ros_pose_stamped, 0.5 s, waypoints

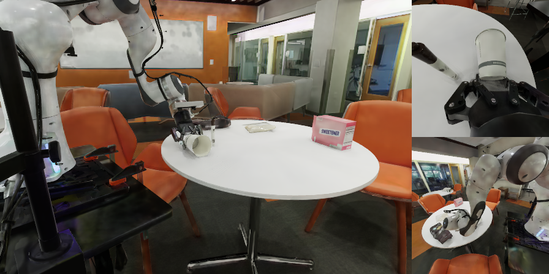R 539 59 11, -18 -68 -71, -97 26 0, 66. Camera -80 -704 366, 64 70 -30, 74 -67 0
pose: {position: {x: 0.5391, y: 0.0587, z: 0.0106}, orientation: {x: 0.561, y: -0.734, z: 0.233, w: 0.304}}
gripper: {position: 0.0655}

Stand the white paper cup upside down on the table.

pose: {position: {x: 0.5293, y: 0.0286, z: 0.0445}, orientation: {x: 0.580, y: -0.752, z: 0.193, w: 0.247}}
gripper: {position: 0.0663}
